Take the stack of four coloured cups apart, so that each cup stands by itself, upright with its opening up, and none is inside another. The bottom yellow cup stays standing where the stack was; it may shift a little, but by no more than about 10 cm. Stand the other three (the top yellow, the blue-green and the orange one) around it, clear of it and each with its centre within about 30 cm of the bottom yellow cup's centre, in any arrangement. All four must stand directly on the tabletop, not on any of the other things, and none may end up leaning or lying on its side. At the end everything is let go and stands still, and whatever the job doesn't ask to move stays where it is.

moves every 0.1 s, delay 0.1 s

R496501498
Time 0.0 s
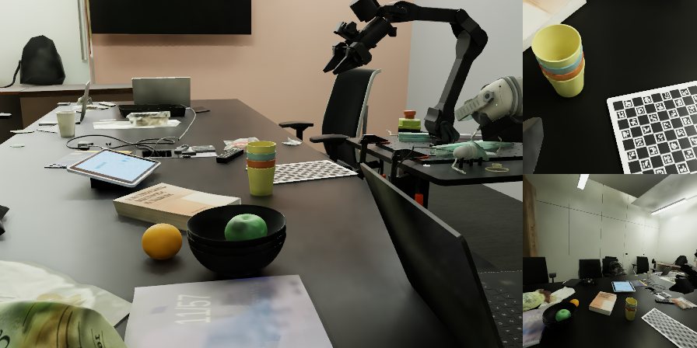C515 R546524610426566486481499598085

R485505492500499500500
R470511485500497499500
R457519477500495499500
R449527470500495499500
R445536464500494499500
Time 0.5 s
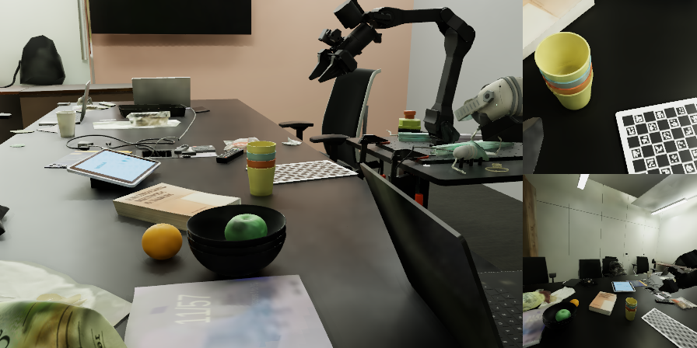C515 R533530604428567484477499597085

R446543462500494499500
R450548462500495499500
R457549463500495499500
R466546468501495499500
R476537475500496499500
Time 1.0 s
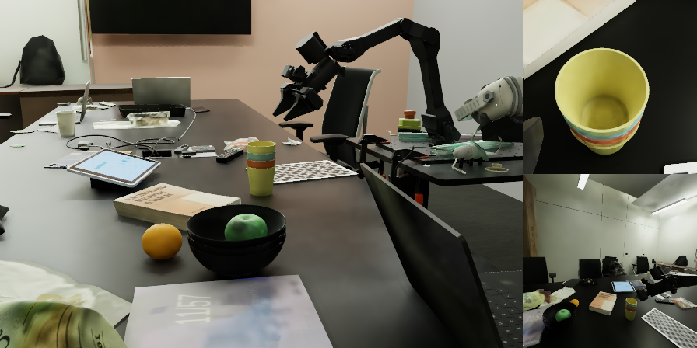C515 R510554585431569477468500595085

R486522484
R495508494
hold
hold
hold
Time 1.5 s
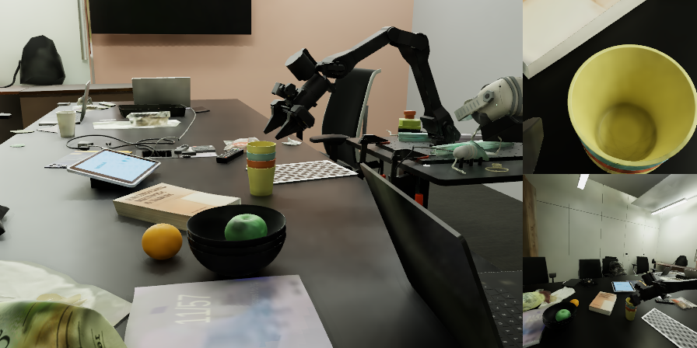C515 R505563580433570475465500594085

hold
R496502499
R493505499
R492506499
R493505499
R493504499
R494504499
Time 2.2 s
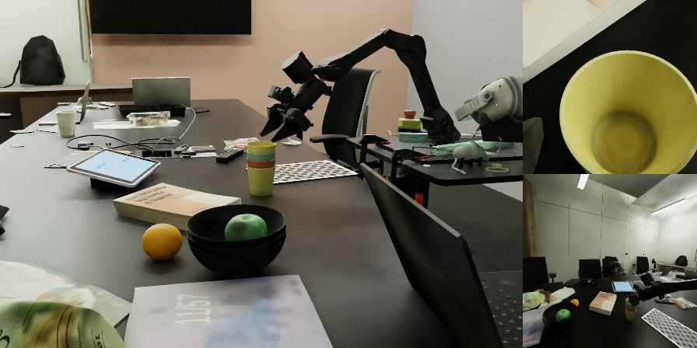C515 R502565580433570475466500594085

R495504499
R496503499
R496503499
R496503498
R496503498
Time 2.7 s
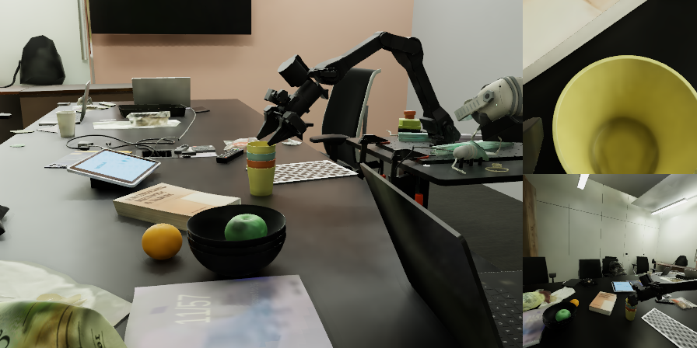C515 R500567579433570475466500594085

R496502498
R497503498
R497503498
R497503498
R496503499
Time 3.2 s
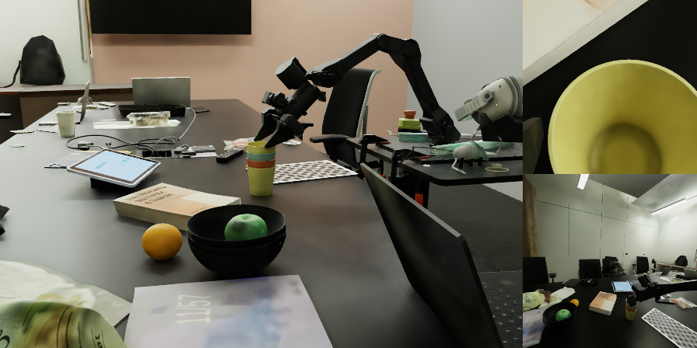C515 R498569578433570475466500594085

R496502499
R496503499
R498502498
R499502499
hold
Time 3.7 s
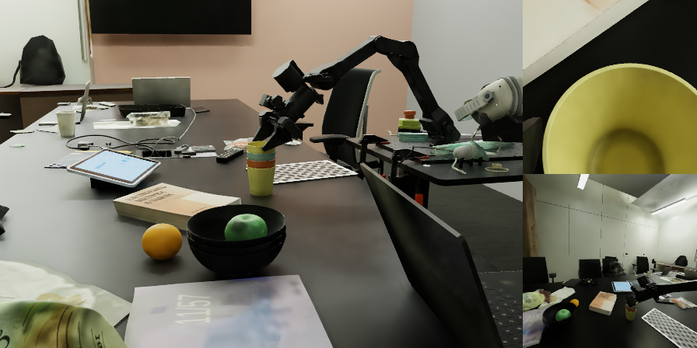C515 R497570578433570475466500594085

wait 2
R500500500501500501495
R500499499501500501495
R500500501500500500492
R500499500500500500492
R500494499500500500495
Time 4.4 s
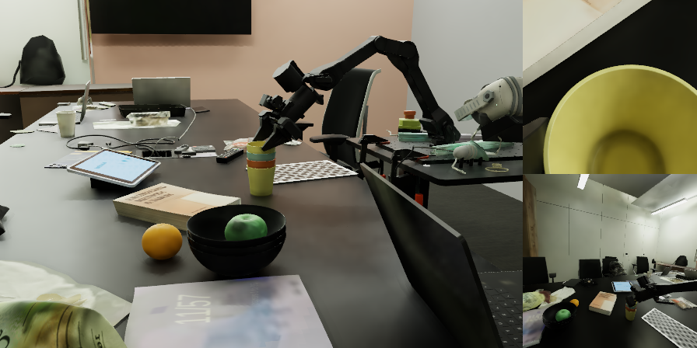C515 R497570578432570476466500594077

R500488500500500500492
R500485500500500500495
R500484499501500500495
R500484500501501500506
R500483500
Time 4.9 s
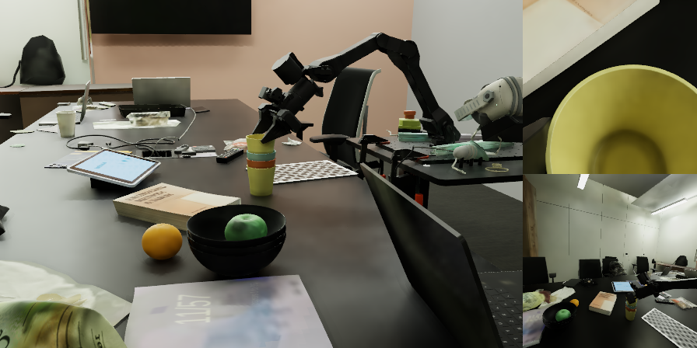C515 R497565578433570476466499594075

R500484501
R500484501
R500490500
R501490501
R502486500
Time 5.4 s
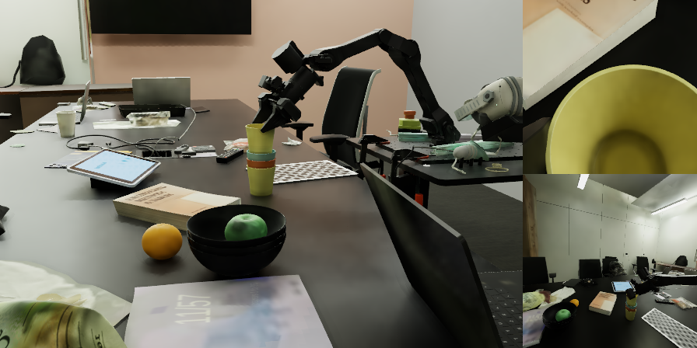C515 R497558577433570476466499594075

R503484500
R503483500
R502489500
R506492500500499501500
R510492499
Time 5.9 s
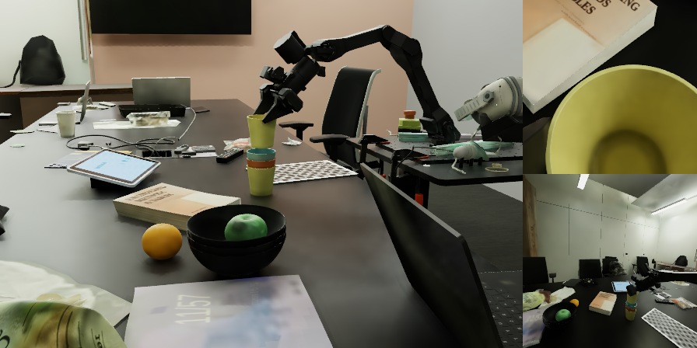C515 R498552577433570476466499594075

R513492498500498500500
R513493498
R513493498
R513492498500499500500
R509494499
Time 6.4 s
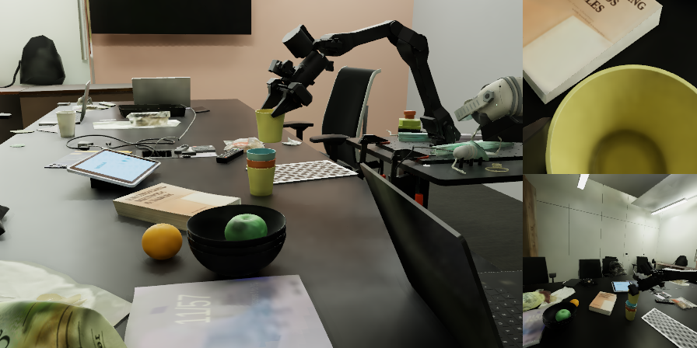C515 R504548576433570475464499593075

R509494500
R511494499500499500500
R513492499
R513492499500498500500
R513492498
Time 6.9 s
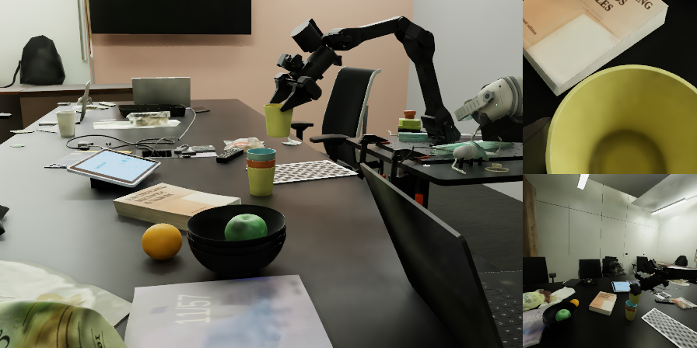C515 R509544576433570474462499593075

R513492498
R509494499
R504498500
hold
hold
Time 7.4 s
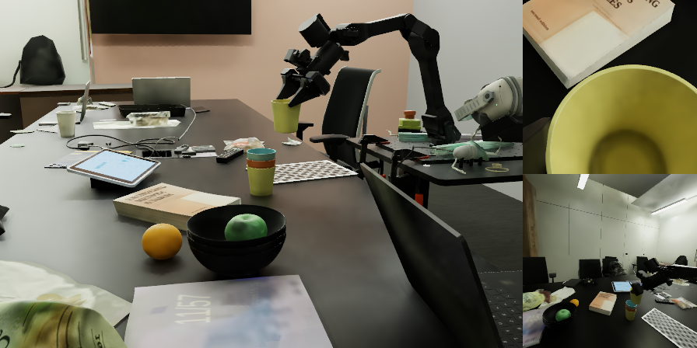C515 R513542575434570472461499592075

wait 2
R501503500500499500500
R501512498
R503525495500498500500
R506536494
R511544494500498500500
R515548495499497500500
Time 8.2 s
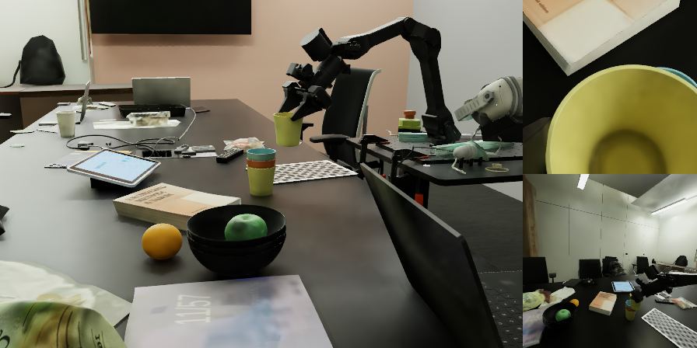C515 R516553574434570471459499591075

R519549497499497500500
R522548498500497500500
R524543501
R523536502500498500500
R519526502
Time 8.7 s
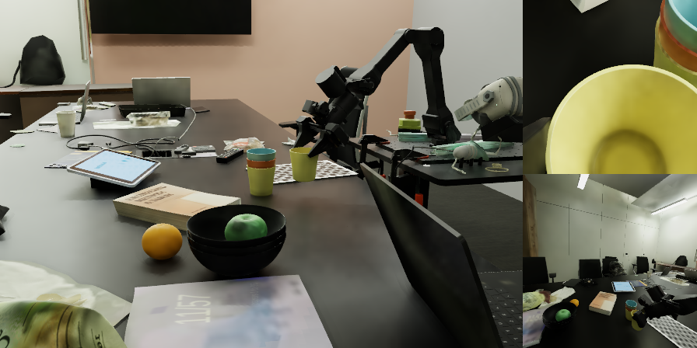C515 R527575573436570468455499589075

R511515501
R505505501
hold
hold
hold
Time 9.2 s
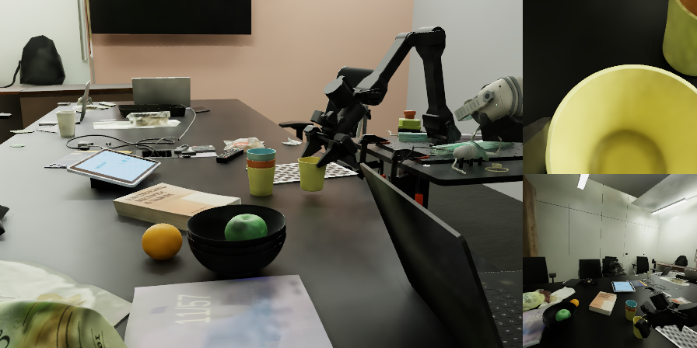C515 R531580574436569467454499589075

hold
R500503500
R499504500
R500505500
R500505501
R500505500
R500506500
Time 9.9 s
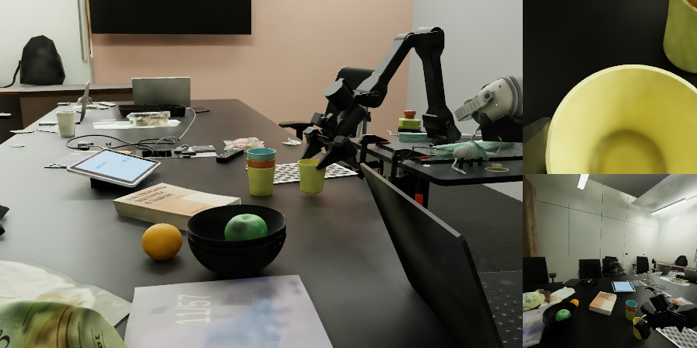C515 R531582574436569467454499589075

R500505500
R500505500
R501505499500499500500
R500504500
R500502500
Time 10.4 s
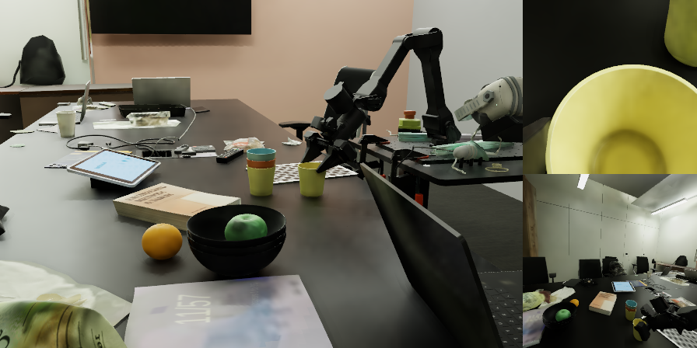C515 R531585574436569467454500589075

hold
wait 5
R500500500500500499514
R500500500500500499511
R500500499500500500508
R501500500
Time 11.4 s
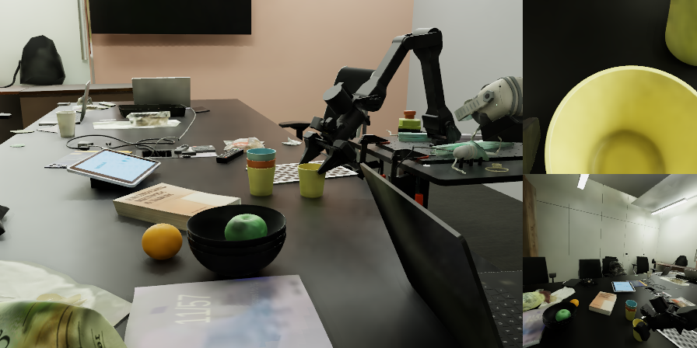C515 R531585574436570467454500589087

R503495501
R504489502
R504485503
R505485502
R505485502
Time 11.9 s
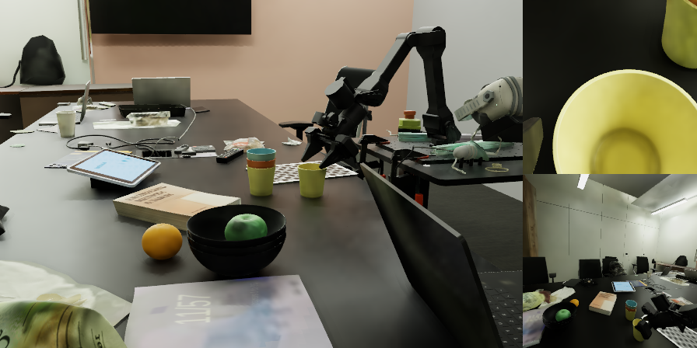C515 R532581575436570467454500589086

R502491501
R501497500
R500500500
hold
R496498500
R485494502500502500500
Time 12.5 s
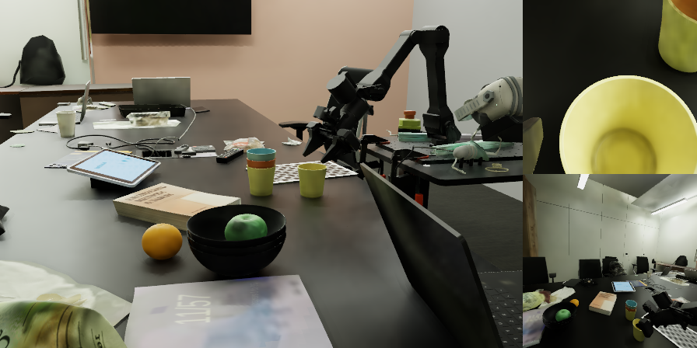C515 R533578575436570467454500589086

R471487503500504500500
R461482506500505500500
R456480508500506500500
R457481510500506501500
R461482512500506501500
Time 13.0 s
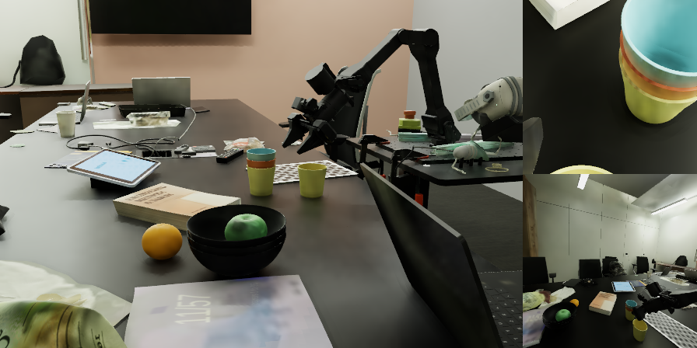C515 R516571577434570472461500592086

R469486511500504500500
R481491507
R492496503
hold
hold
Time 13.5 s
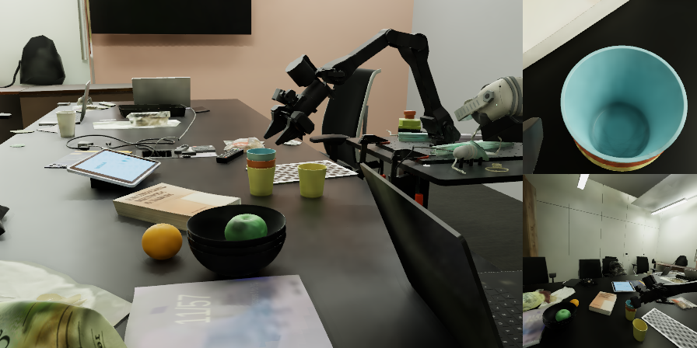C515 R505567581433570476466500594086

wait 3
R496503498500501500500
R493506497
R493508497
R493506498
R493505497
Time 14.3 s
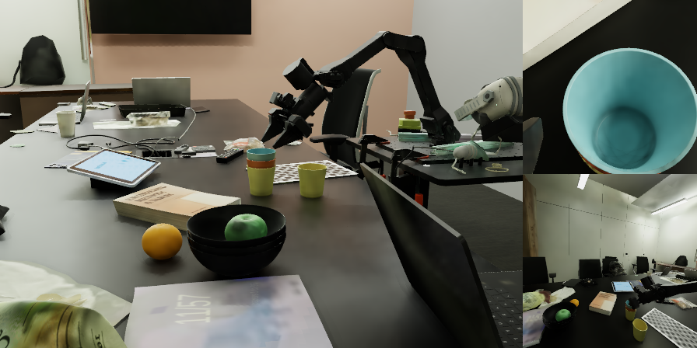C515 R503569580433570476465499594086

R494505497
R495504498
R495505499
R495503499
R496503498
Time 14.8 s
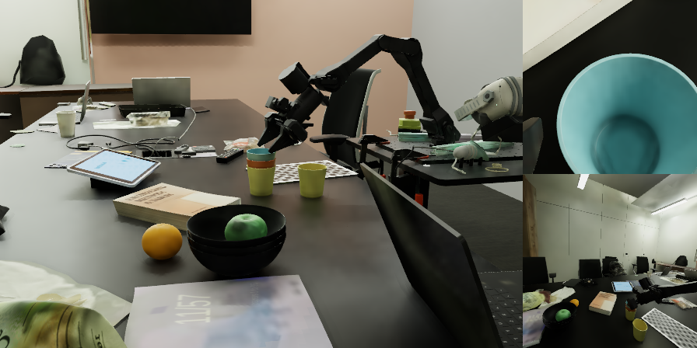C515 R501572579433570476466499594086

R497503498
R497503498
R496503499
R496502499
R497503499
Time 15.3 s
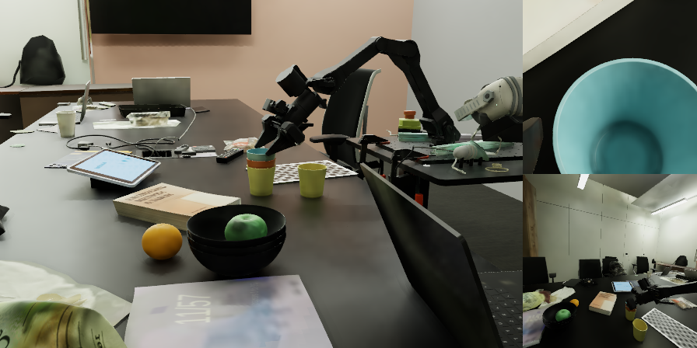C515 R499574578433570476466499594086

R497503499499501500500
R497503498
R497503498
R496503499
R498503499
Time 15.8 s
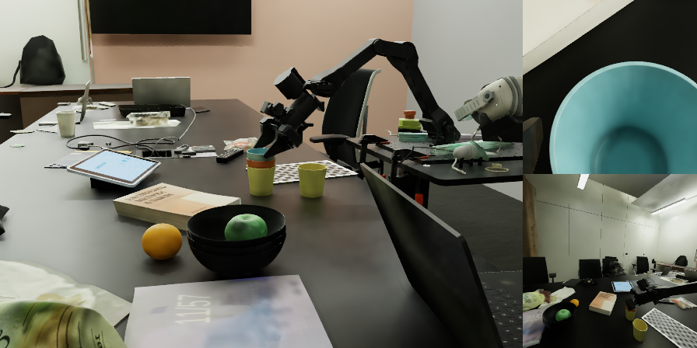C515 R498575578433570476466500594086

R499501500
hold
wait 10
R500500500500500500495
R500500500500500500495
R500500500500500500492
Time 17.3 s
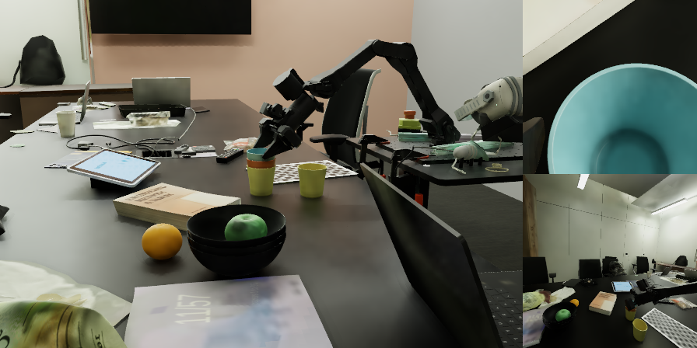C515 R497576577432570476466500594081

R500500500500500500492
R500494500500500500492
R500488500500499500492
R500484500500499501495
R500483500500500501495
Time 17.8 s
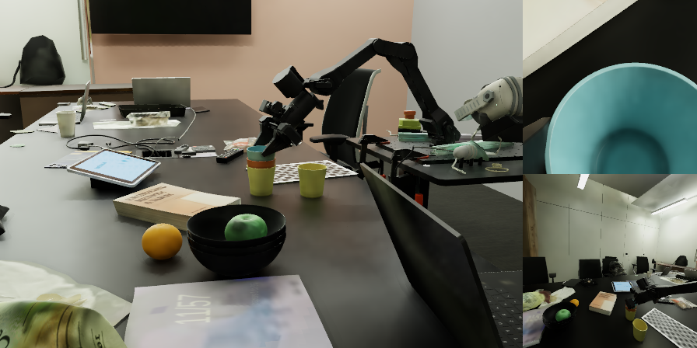C515 R497573577433570476466500594075

R500484499500500500506
R500484500
R500484499
R500484500
R500489500501499501500
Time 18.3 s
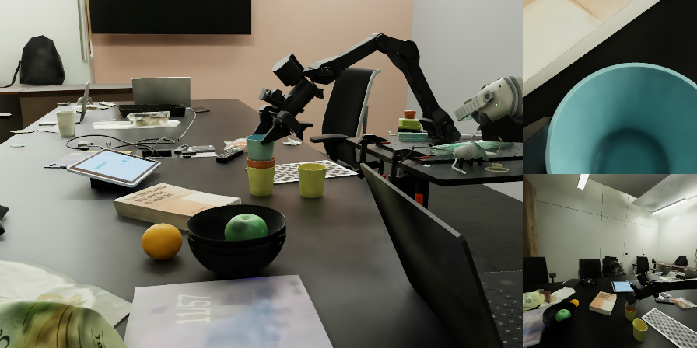C515 R497566577433570476466500594075

R499489501
R498487502
R498483502499501500500
R498483502
R499488501
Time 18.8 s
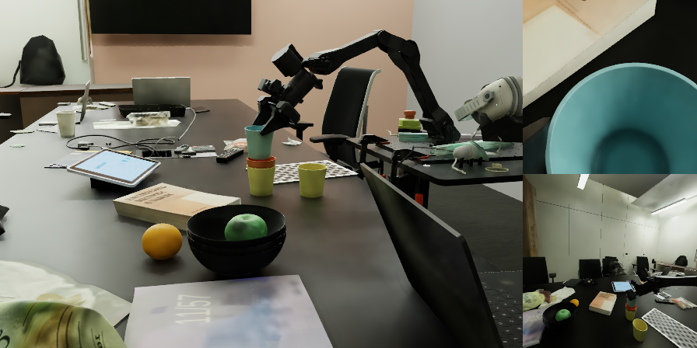C515 R496560578432570476466499594075

R497492505500501500500
R494493510
R493491512500502500500
R493491511500503501500
R493492510
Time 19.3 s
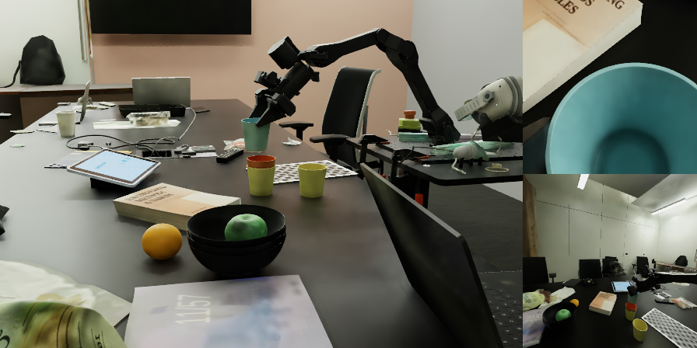C515 R493555582432570477469500595075

R493492510500502500500
R494492510
R497495505
R499498501
hold
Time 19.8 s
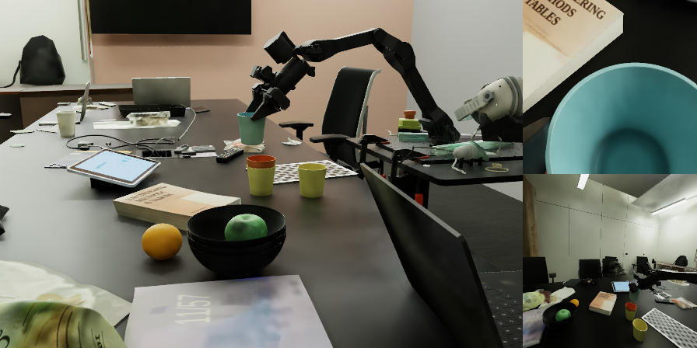C515 R491552586431570480471500596075

hold
hold
R485516516500504501500
R457555555500512500500
R443588589500518499500
R457582584500516499500
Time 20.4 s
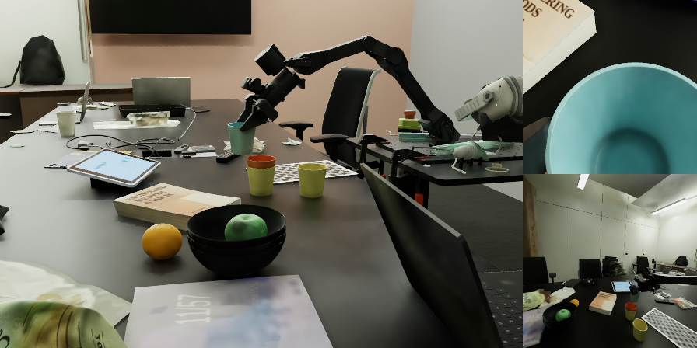C515 R481566598429569486480500598075

R483539539500508500500
R496504504
R499495495
hold
hold
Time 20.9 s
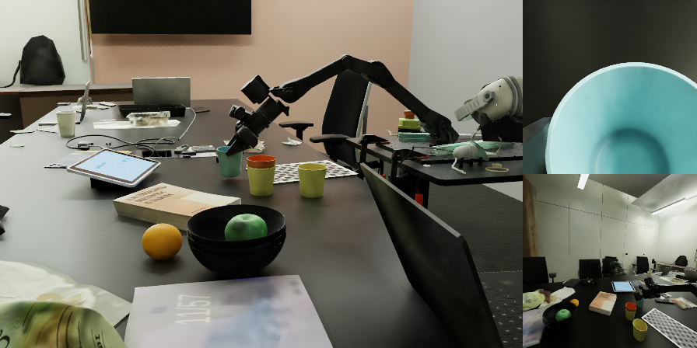C515 R473582614429570494491500600075

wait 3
R500501500
R500504500
R501505500
R501506500
R500506500
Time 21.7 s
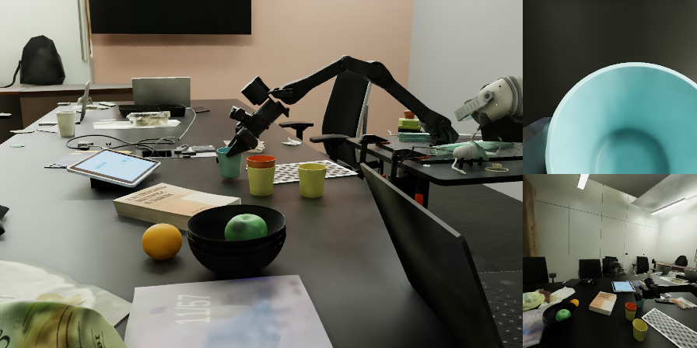C515 R474583614429570494491500600075

R500505500
R500506500
R501506500501499500500
R500505500
R500504501
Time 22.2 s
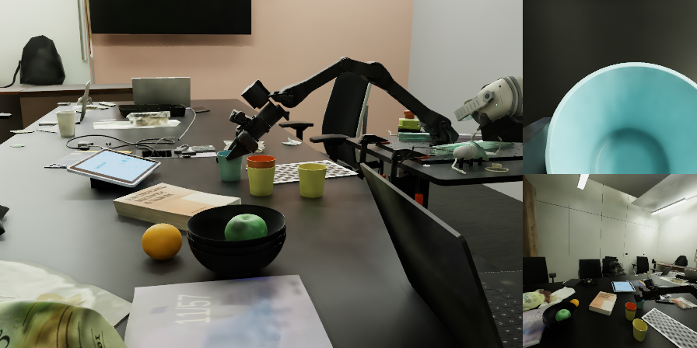C515 R474585614429570494491500600075

hold
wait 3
R501501500500500500514
R501500499500500500512
R500500500500500500508
hold
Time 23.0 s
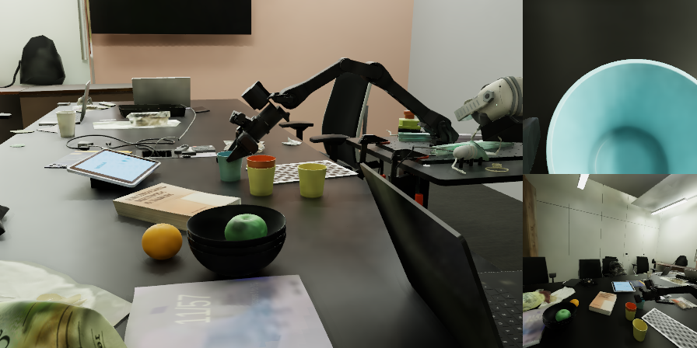C515 R474586614429570494491499600087

R502494500
R505490500500501499500
R506486500
R505485500
R505486501
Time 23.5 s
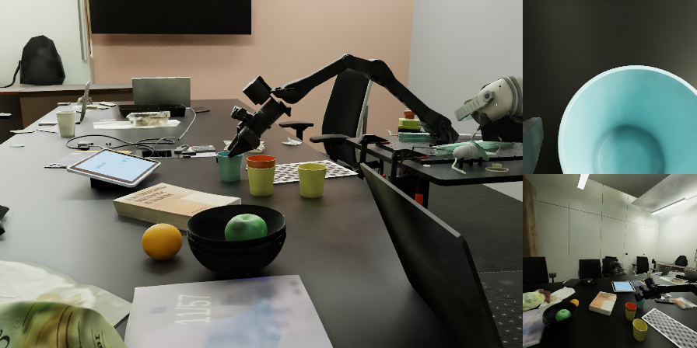C515 R475582614429570494491499600085

R503492500
R502497501
hold
hold
hold
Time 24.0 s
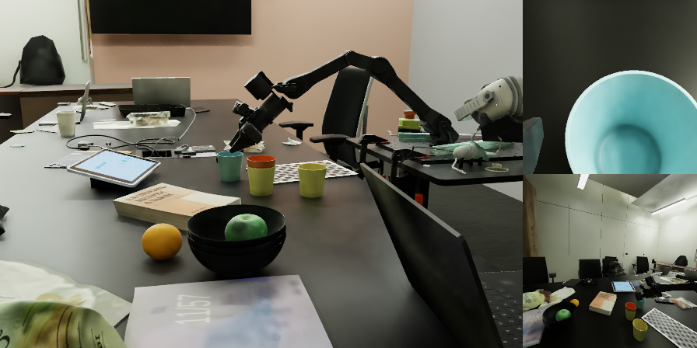C515 R476579614429570494491499600085

R499499501
hold
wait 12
R503499494499499500500
R511495480499496500500
R524492462500493500500
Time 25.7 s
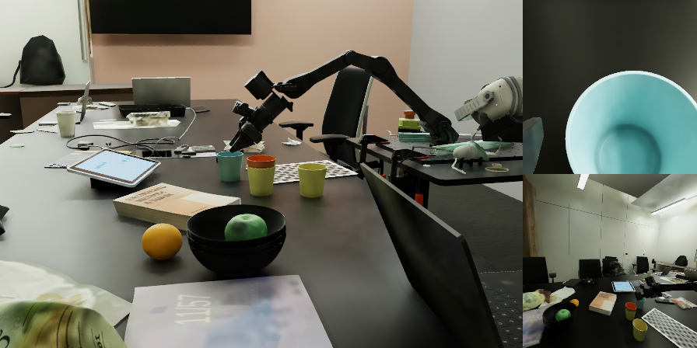C515 R477578613429570494491499600085

R535491447500489500500
R544492443500488500500
R549493445500488500500
R548494452500489501500
R541497464500491500500
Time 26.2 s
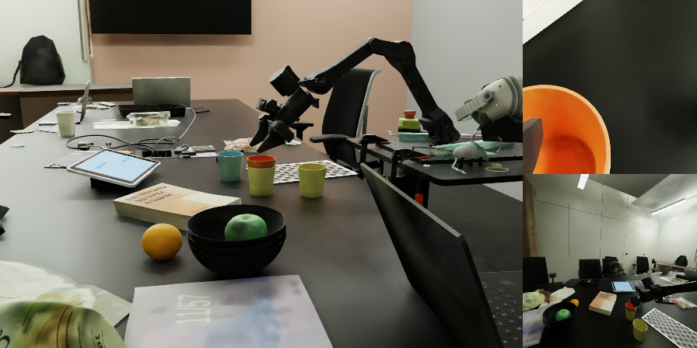C515 R497574588431570480472500596085

R526498479500494500500
R511499493
R502500500
hold
hold
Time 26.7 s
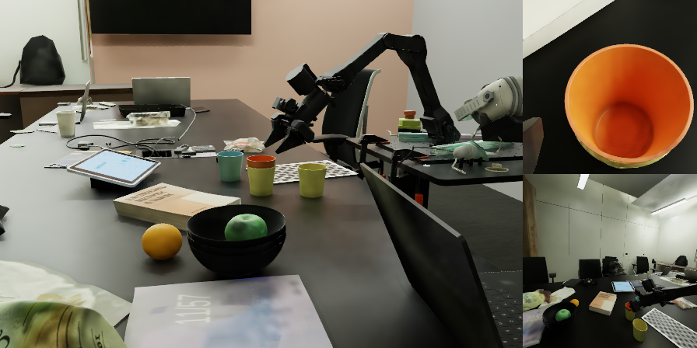C515 R506573581432570476466500594085

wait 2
R497503498
R494506498
R492507498
R493506497
R493505498
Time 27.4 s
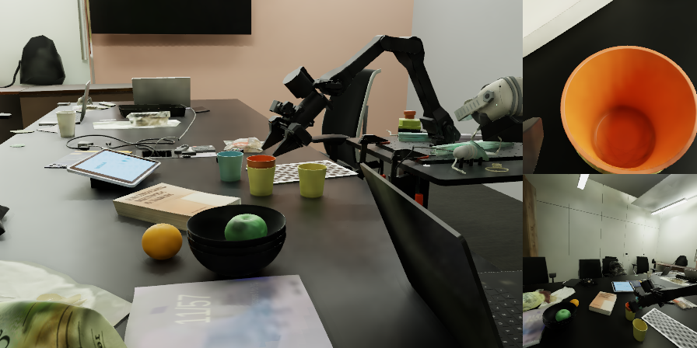C515 R503575580433570476466500594085

R494505498
R495504498
R495504498
R495503498
R496503499
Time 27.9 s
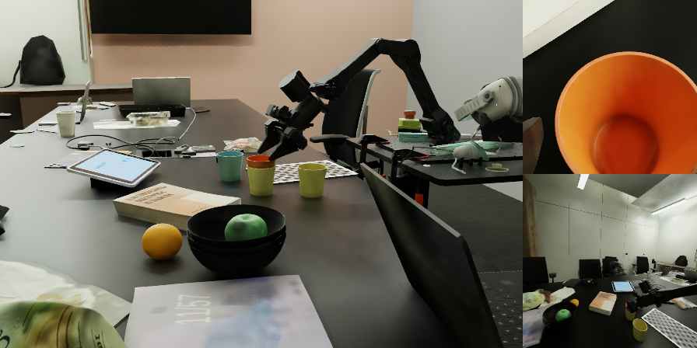C515 R501577579432570476466500594085

R497503499
R497504499
R496504499
R496503499
R496503498
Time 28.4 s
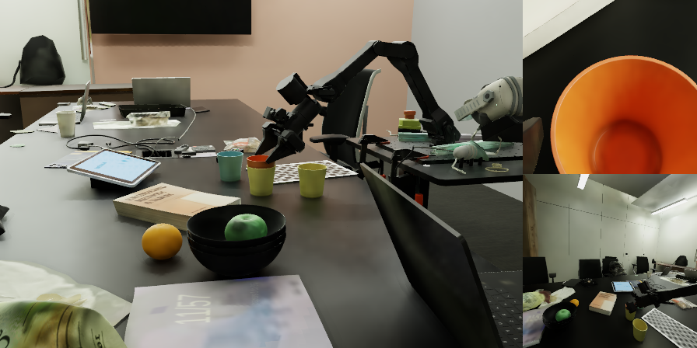C515 R499579578433570476466500594085

R496503499
R496503499
R497503498
R497503498
R498502499
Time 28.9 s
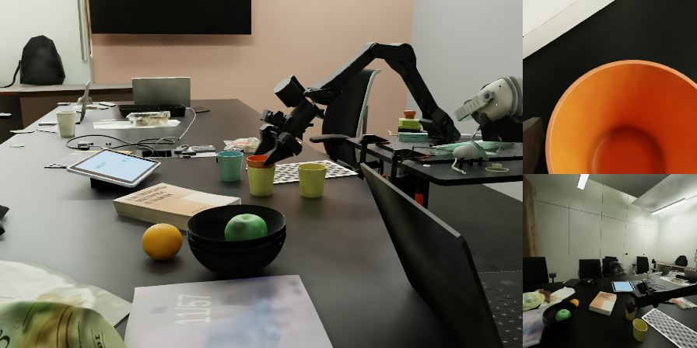C515 R497580578433570476466500594085

hold
hold
hold
R500500500500500500495
R499500500500500500495
R499500501500500500492
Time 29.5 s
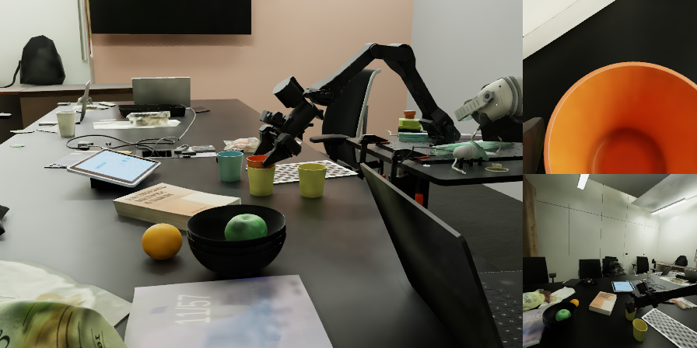C515 R497581578432570476466500594081

R500499500500500500492
R501494500500500500495
R500488500500500500492
R499484500500500500495
R499484500500500500495
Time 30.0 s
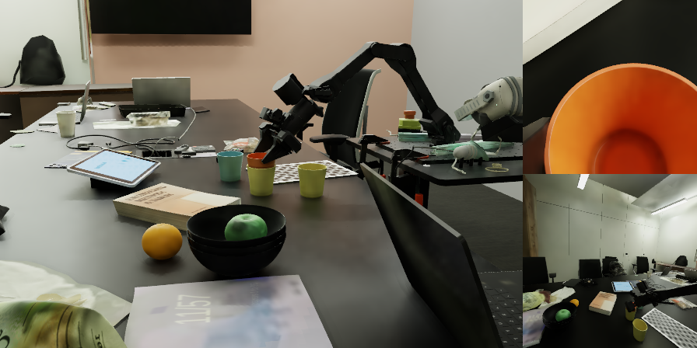C515 R497578578433570476466500594075

R500484500500500500506
R500484500
R500484500
R500484500
R500491500
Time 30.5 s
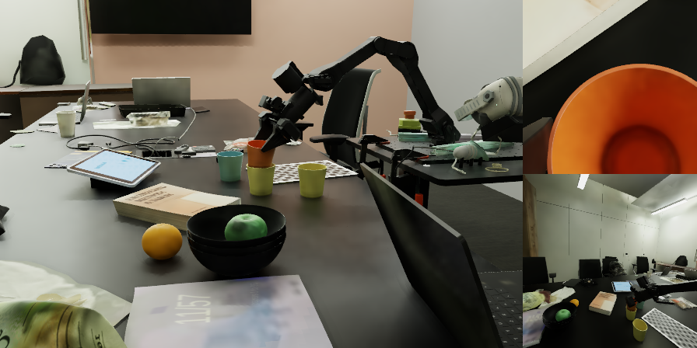C515 R497570578433570476466500594075

R500490499
R501488498
R501484497
R501484497500499500500
R501489498
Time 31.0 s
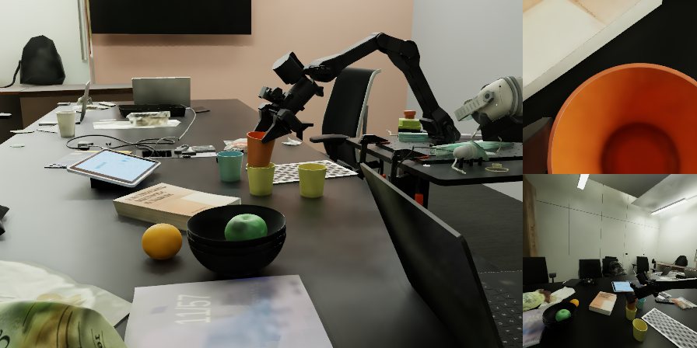C515 R497564576433570475465500594075

R502493495500498500500
R504492491
R505492488500498500500
R505491487500497500500
R503494492
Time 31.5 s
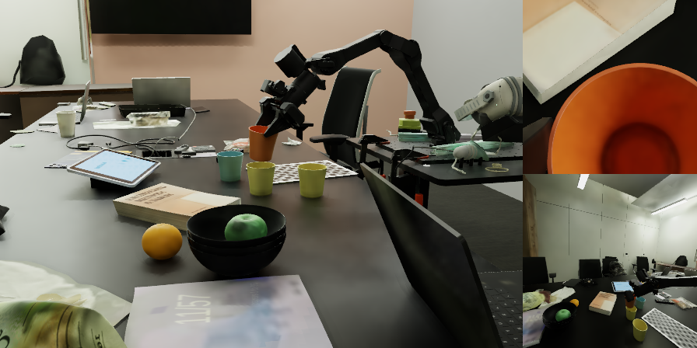C515 R498560572434570473462500593075

R503493493
R504494490500498500500
R505492488500497501500
R505492488
R503494493
